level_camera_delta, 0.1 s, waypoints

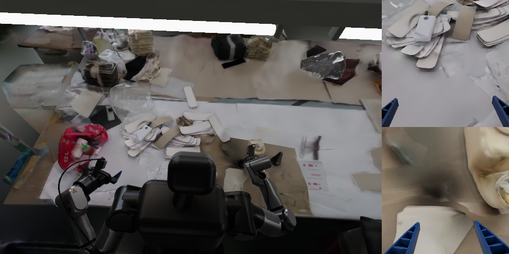R 358 1224 547, 5 90 44, 99 -1 -11, 61. L -423 1103 466, 34 57 75, 91 1 -42, 101. Camera 1362, 1 83 56, 100 -1 0

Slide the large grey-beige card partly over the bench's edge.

R468541470495503502499
